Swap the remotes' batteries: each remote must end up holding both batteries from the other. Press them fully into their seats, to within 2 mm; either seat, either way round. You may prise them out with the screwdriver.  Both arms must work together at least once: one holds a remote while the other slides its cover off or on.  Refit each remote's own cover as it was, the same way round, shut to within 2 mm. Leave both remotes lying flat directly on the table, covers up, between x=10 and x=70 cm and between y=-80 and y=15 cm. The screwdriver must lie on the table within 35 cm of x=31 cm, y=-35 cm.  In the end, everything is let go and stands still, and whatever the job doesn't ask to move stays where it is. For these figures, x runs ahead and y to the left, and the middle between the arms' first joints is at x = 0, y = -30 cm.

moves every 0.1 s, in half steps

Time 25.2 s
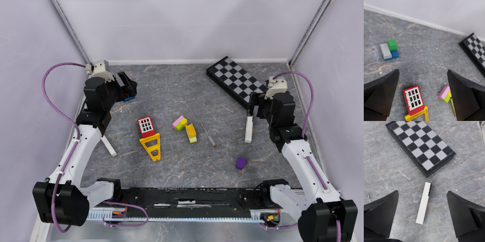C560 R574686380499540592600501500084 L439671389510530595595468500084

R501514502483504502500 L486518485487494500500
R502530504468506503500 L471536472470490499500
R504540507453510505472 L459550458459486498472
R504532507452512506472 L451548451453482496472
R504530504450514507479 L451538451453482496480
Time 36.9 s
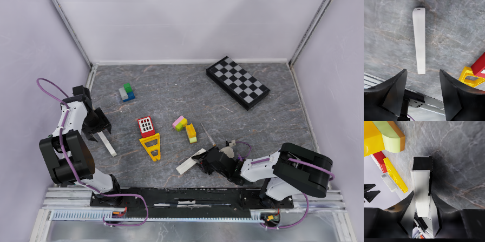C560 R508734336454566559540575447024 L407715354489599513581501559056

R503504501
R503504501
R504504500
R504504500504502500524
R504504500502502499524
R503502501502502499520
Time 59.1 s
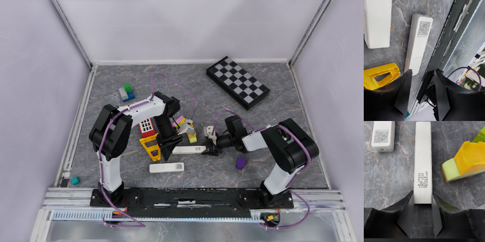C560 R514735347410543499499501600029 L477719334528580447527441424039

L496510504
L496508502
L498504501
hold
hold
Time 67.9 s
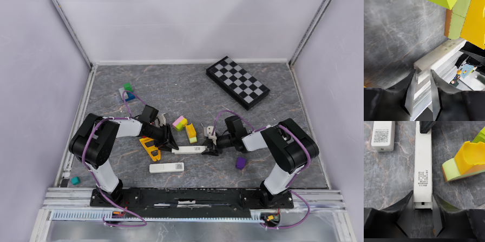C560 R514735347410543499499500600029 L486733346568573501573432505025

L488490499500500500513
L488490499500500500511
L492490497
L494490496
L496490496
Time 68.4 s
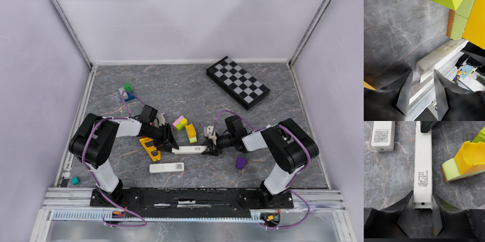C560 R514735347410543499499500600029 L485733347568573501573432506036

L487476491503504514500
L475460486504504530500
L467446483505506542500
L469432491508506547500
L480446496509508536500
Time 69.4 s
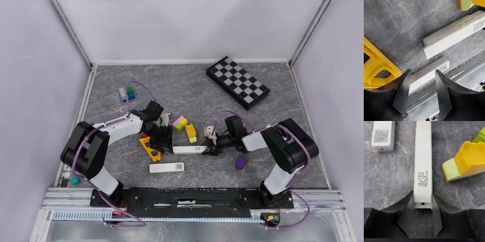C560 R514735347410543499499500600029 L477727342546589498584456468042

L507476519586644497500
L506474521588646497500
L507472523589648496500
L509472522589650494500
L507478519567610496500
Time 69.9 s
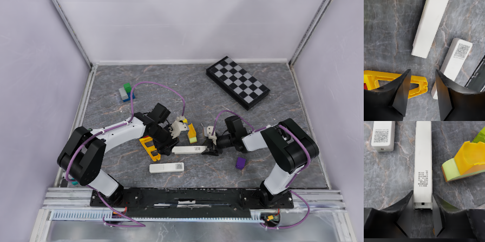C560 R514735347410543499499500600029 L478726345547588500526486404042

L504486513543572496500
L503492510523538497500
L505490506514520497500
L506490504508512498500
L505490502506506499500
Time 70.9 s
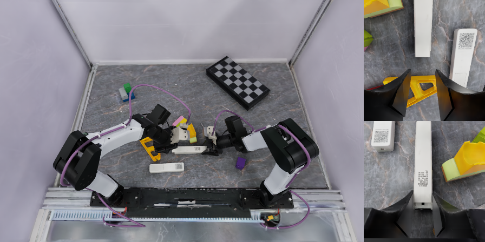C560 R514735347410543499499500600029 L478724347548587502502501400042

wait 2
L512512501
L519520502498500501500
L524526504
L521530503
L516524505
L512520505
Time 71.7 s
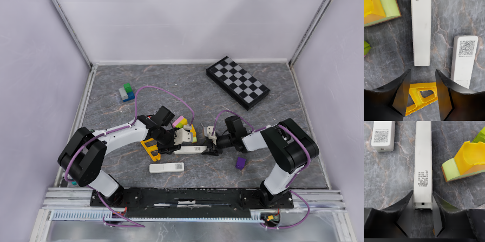C560 R514735347410543499499500600029 L482727347549587501500501400042

L509522504
L506526504498498501500
L505532502
L504530500
L503522501
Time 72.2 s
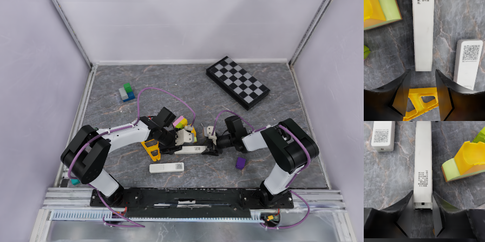C560 R514735347410543499499500600029 L483729348549587501500502400042

L502516499
L500512500
L499512498
L499512498
L498512496
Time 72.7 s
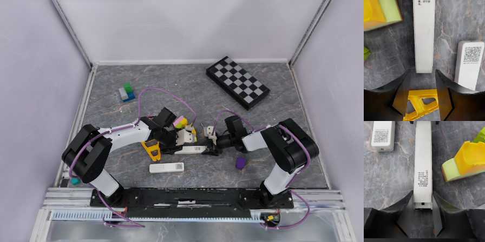C560 R514735347410543499499500600029 L483730348549587501500501400042

L499510498
L499504498
L500500500500500500476
L500498500500500500476
L500498500500500500482
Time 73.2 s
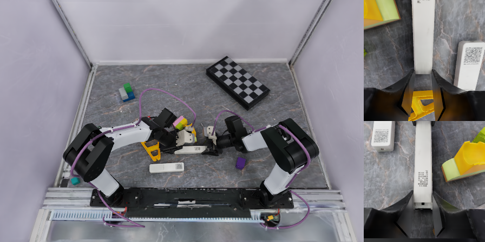C560 R514735347410543499499500600029 L483731347548588501501500400028

L500498500500500500490
L500498500500500500490
L500498500500500500490
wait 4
L489498501
L478498500
L478476500
L479454497
L479456497
L482460500
L482474500
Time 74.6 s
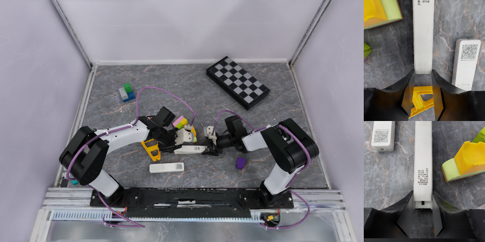C560 R514735347410543499499500600029 L483728347549587502501501400028

L484480499
R501502497497500499523 L456484497498498501490
R501502497497500499523 L426484495498494501490
R502502499497500499518 L408488490500492500490
R502502504 L406498482499496498490
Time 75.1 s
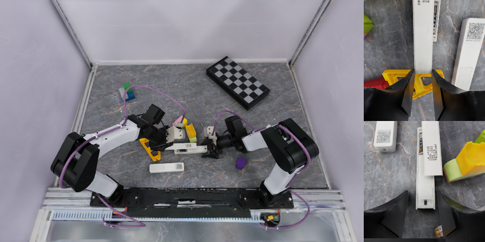C560 R514735346410543498498502600051 L473725348547588505507501400028

R502502504 L411506475497498499490
L419508476496500497490
R510484502 L420508475497500495490
R519466502 L421506477496500493490
R528450502 L423506476498502492490
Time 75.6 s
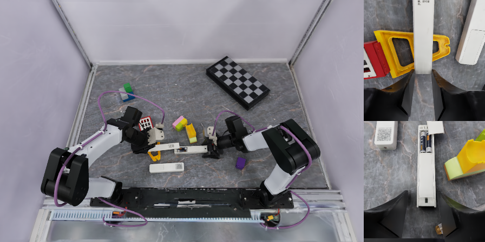C560 R516735345411545498499503600051 L452726346545589509516502401028

R522428505 L423506476498502492490
R508408507504498507500 L424506473496504493490
R491390513511494513500 L428506471496504493490
R481396521516492519500 L428506473498504492490
R477412525519492520500 L430506472497504490490
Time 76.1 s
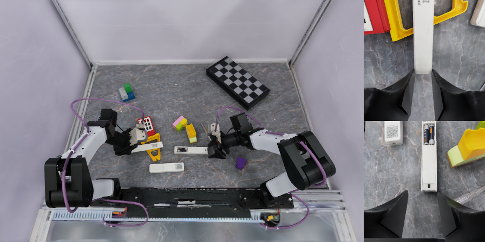C560 R521729343415552498504510599051 L434727345543589513524502403028

R477432525517492521500 L432504471499504489490
R475440526520492521500 L433504473499506489490
R473436531522492522500 L435504477499506489490
R470434535523492524500 L443504484499506489490
R447438515523490524505 L440500492502506490490
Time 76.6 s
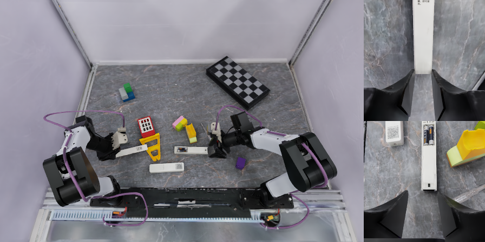C560 R521727344414552499504509599052 L417728340544589513529500404028

R425450488520488521505 L436498498504506494490
R421468468513490516500 L441498498504504494490
R418488447503492510500 L466498499504506494490
R427500447498498505500 L488496499502510495490
R435500454 L504496498500510496490
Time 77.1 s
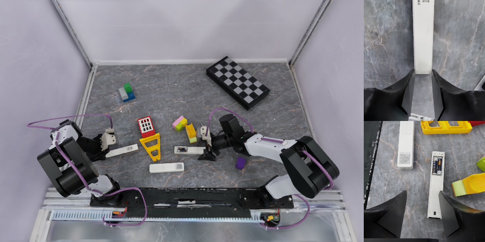C560 R507722338412546495495502600056 L407729340545588516530502405028

R430500454498504505500 L506506499499506494490
R430504454498504505500 L506518499497504495490
R436506456497504504500 L506522499497502495490
R443530461497504504500 L504532500
R450550467496506502500 L505540497
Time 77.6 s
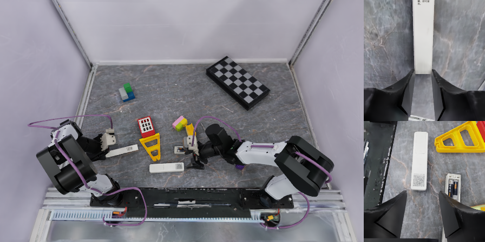C560 R495723329411546493493501600056 L407731341545588515529502404028

R465546479497506504500 L508536494
R480528487497506504500 L510526493
R488500499502506508500 L507514496
R491492500502504508500 L507512496
R494496496501502506500 L509512496
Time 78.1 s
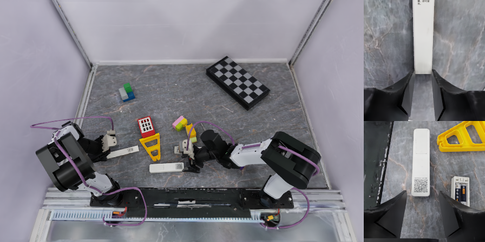C560 R492728328412547495495502600056 L407733340545588515529501404028

R496498493 L509512496
R498500492 L509510496
R498502492 L507506496
R497502495 L507502496500502496515
L505500497501502497515
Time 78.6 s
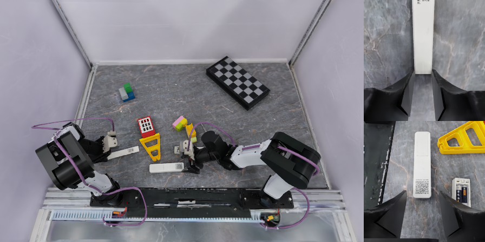C560 R491727327411544495496502600056 L408735340546588514528501404035

L505498497499500498513
R502504499 L504498500
R504506498
R504504498
R504504498
R504504498
R502504499
R502504499 L503474501
R502504499 L501450502
L501450502
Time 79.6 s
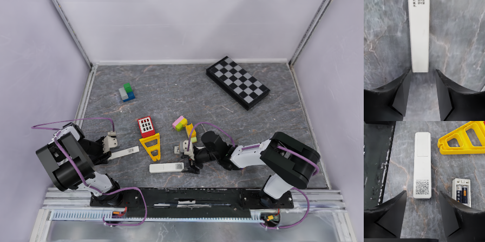C560 R491727327410544495496502600056 L408733339547587513528500404042

L498456505
L497472508
L498480505
L516468505492486497500
L535456503485472496500
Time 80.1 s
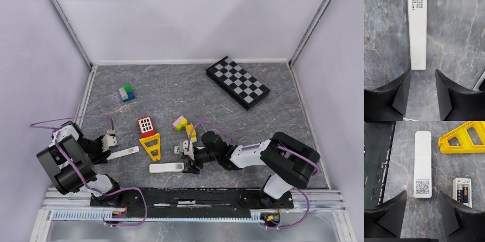C560 R491728327411545495496502600056 L409730338547587513529498404042

L554450500478460495492
L564454493472452494492
L564468490470446493493
L564480488467442492500
L564490488467440492500
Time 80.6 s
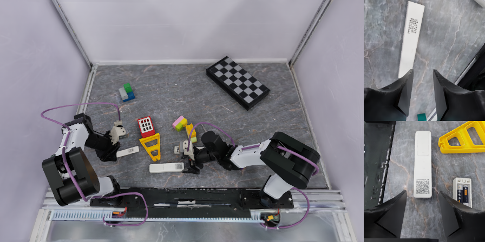C560 R491728327411545495496502600056 L421724336547588510550483415034

L567496487466440495500
L567500487468440494500
L566502489468438494500
L564502493470438495500
L564502495470438495500
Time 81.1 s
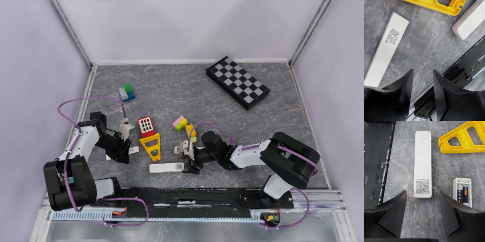C560 R491728327411545495496502600056 L434724331547588505572465440034

L565502497470440495500
L565500497470440495500
L566500498470440495500
L564500499473440495500
L547500505482454496500
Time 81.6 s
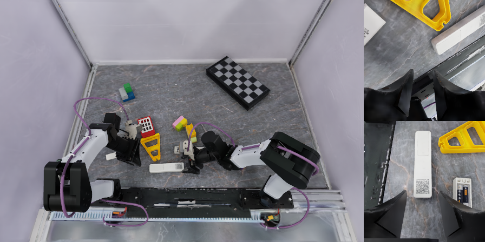C560 R491728327411545495496502600056 L446724327547588501585455472034

L542498508485458496500
L538496510487462497500
L539498507487466497500
L532498506492472497500
L523506511495476498500
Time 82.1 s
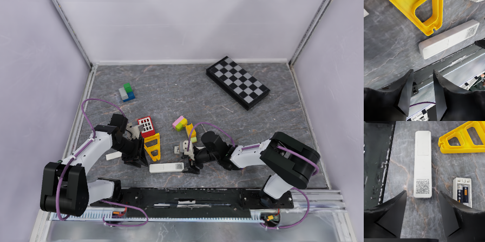C560 R491728327411545495496502600056 L453723325548588500588452494034

L519510511497482499500
L517516512499486498500
L515518513501488497500
L515518513502488499500
L515518513502490499500
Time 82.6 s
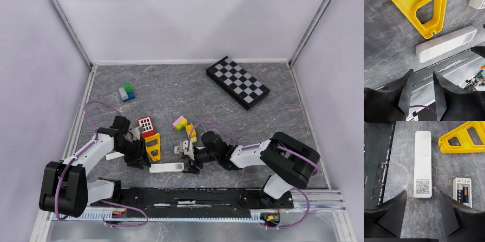C560 R491728327411545495496502600056 L456725324548587501587452503034

L511514513502494499500
L505510515
L504508516
L503506514
L503506514
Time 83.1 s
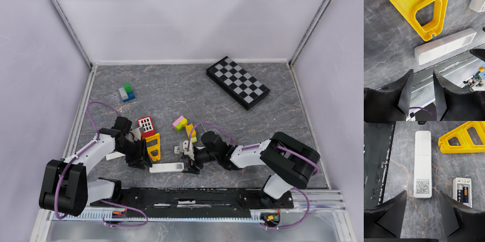C560 R491728327411545495496502600056 L457726324549587501587451506034

L502504513
L501504511
L501504506
L500502504
hold
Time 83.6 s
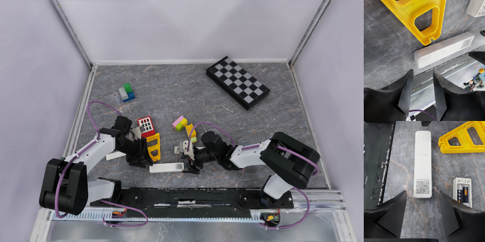C560 R491728327411545495496502600056 L457727326549587503587451505034

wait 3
R493510499
R486518498
R479522499
R479514502
R480504505503500505500
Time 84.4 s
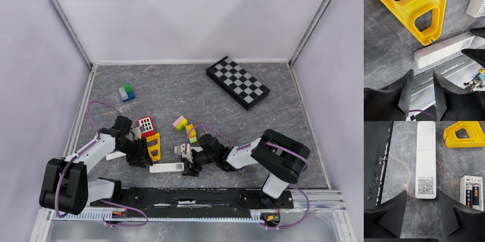C560 R491734325413548494495504600056 L457727326549587503587451505034

R480498510504500509500
R482498509504500507500
R484500508504500507500
R485496505504500507500
R488496504
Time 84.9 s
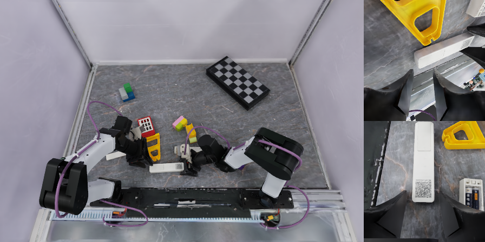C560 R489735326412546494495502600056 L457727326549587503587451505034

R490496503
R494496501
R495496503
R494496501
R496496502
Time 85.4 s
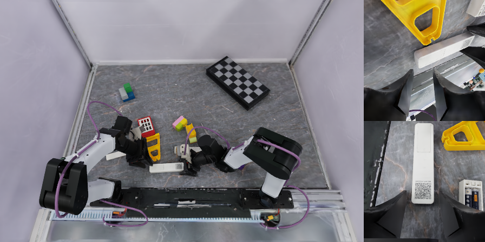C560 R489735326411545494494502600056 L457727326549587503587451505034

R496496502
R496496502
R496496502500500500469
R496496502500500500469
R496496502501500502478
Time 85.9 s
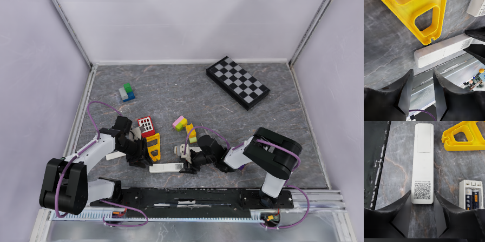C560 R489735326411545494495502600036 L457727326549587502587451505034

R496496502501500502490
R496498502501500502490
R496496502501500502490
R496500502
R496502502
R498500501
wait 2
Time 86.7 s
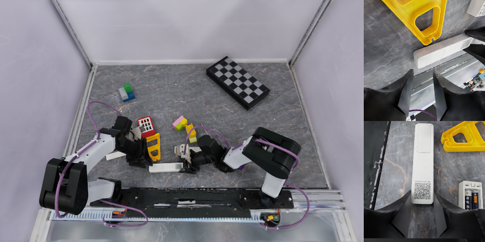C560 R488735326411545495495502600036 L457727326549587503587451505034

hold
L505520497
L512540496500504500500
L513548498
L513546503
L509526513506498499500
L506512517510498497500
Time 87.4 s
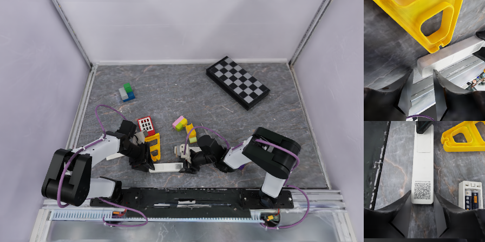C560 R488735326411545495495502600036 L458733324548588499588452504034

L510510515508498498500
L512516510506498499500
L514520511
L516526510
L512526510
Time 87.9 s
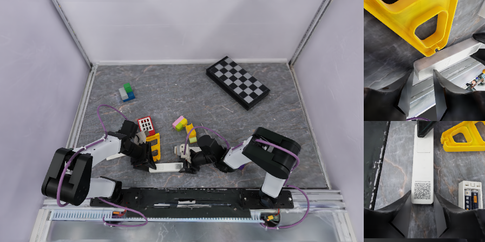C560 R488735327411545495495502600036 L460734324549587500587451504034

L507524510
L505524511507498501500
L505524511507498501500
L507524510507498501500
L507524510507498501500
L505522511507498496494
L503522510505498493494
L503522510505500488492
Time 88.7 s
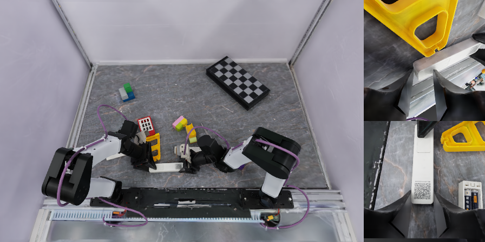C560 R488735327411545495495502600036 L460734324550587499587450505033

L503520510506500486490
L503518510510500484490
L503518510510500484490
L502518508510502484490
L502518508510502484490
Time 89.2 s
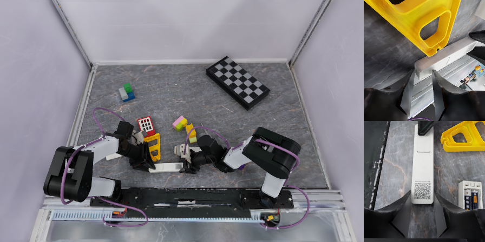C560 R488735327411545495495502600036 L460734324557582500582444507030

L502516508510502484490
L502516508512502483490
L502514508512504483490
L502514508512504483490
L502514508512504487490
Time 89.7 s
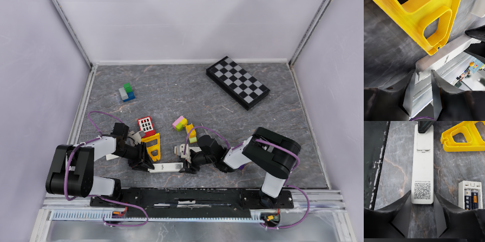C560 R488735327411545495495502600036 L459734324563578500578437508027

L504514509512504492490
L502512508510504506505
L497512508510504520500
L491512509509504522500
L484512508507504523500
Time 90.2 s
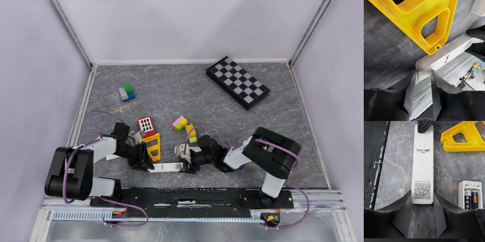C560 R488735327411545495495502600036 L459734324561579501579439505025

L481512507504502518500
L484512508503500514500
L484512508504500513500
L484512508504500513500
L484514508504500513500
L484512508504500513500
L484512508504500513500
L484514508504500513500
L484514508504500513500
L484514508504500513500
L484514508504500513500
L484512508504500513500
L484512508504500513500
L484514508504500513500
L484514508504500513500
L484514508504500513500
L484512508504500513500
L484514508504500513500
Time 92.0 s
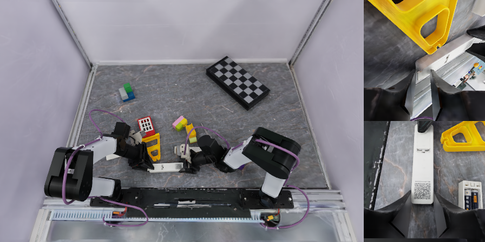C560 R488735327411545495495502600036 L459734324560580501580440505024

L488502504504500507514
L493490499500500500509
L493490499500500500506
L494490501
L496492506
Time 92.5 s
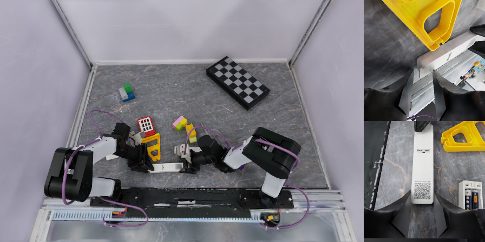C560 R488735326411545495495502600036 L458734323559581498581441506033

L496492511
L491476509508500507506
L483462506510500515506
L478448504509500522505
L476442501506500526500
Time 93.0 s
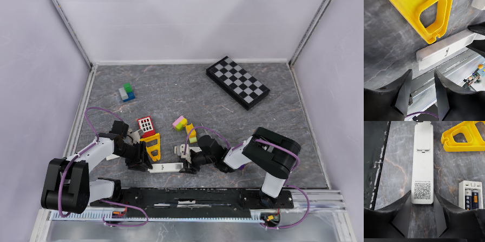C560 R488735326411545495495502600036 L456729324554584503584446503038

L483462493499500521500
L487480488496498513500
L490494489516536510500
L496496496539576507500
L499494503563612505500
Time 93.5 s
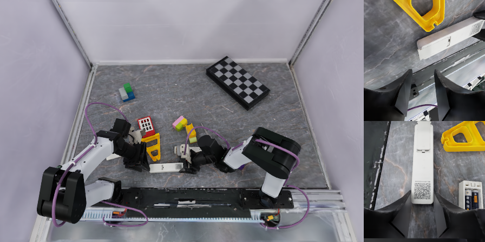C560 R488735326411545495495502600036 L454726321547588500587453483038

L499492512577630502500
L497490517582636499500
L498492519585640500500
L497494517583642501500
L498496514581644502500
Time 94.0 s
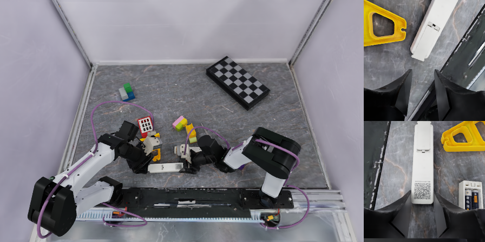C560 R488735326411545495495502600036 L454725323548588502547476415038

L496500511559604502500
L494504505535566503500
L493510499515532504500
L494510496506516504500
L496510496503510501500
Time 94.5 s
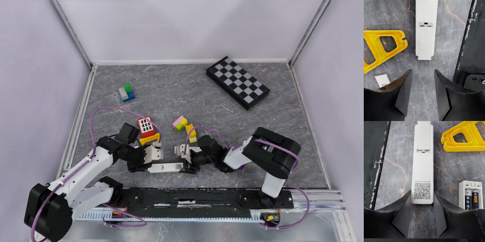C560 R488735326411545495495502600036 L454724326549587503507500400038

L497510495501506502500
L499508494
L501502497
hold
hold
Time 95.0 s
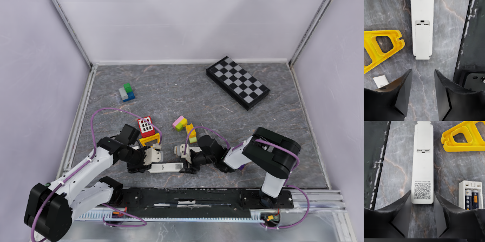C560 R488735326411545495495502600036 L454725326548588502503500400038

hold
L507510501
L513518500
L516524501
L516522505
L513516509
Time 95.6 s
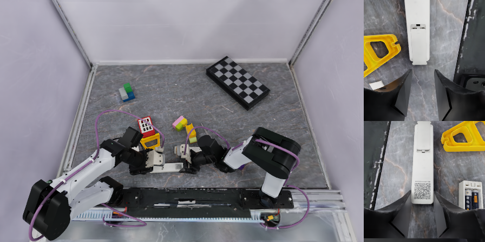C560 R488735326411545495495502600036 L455728325548588501501500400038

L512514510
L509516509
L508518507
L507520505
L505514506
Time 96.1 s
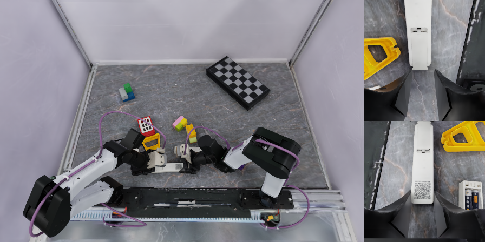C560 R488735326411545495495502600036 L456731325548588501502500400038

L506508508
L504504509
L504502507
L502502504
L502502504
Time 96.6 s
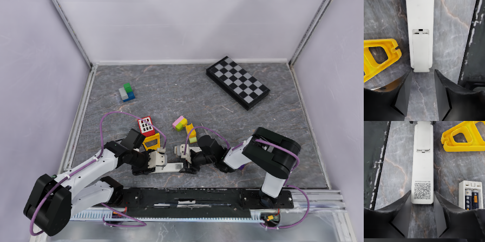C560 R488735326411545495495502600036 L457732325548588502502501400038

hold
hold
L501500502500500500475
L500500500500500500475
L500500500500500500481
